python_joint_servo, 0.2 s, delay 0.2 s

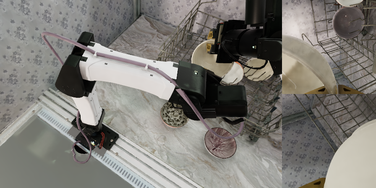R joints 48 103 123 -58 0 101, 319 55 353, 51 58 -63, -56 -33 -76, 10. L joints -71 94 88 -59 -62 35, 262 29 273, 90 14 -42, -43 6 -90, 6. Camera -127 9 706, 45 28 -85, 54 -84 1
right.servo_j([0.843, 1.801, 2.142, -1.015, -0.003, 1.765])
right.gripper.move(0.010)
left.servo_j([-1.238, 1.636, 1.534, -1.028, -1.084, 0.613])
left.gripper.move(0.006)

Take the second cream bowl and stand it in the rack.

right.servo_j([0.843, 1.801, 2.134, -1.024, 0.005, 1.753])
right.gripper.move(0.000)
left.servo_j([-1.235, 1.636, 1.537, -1.049, -1.088, 0.622])
left.gripper.move(0.024)
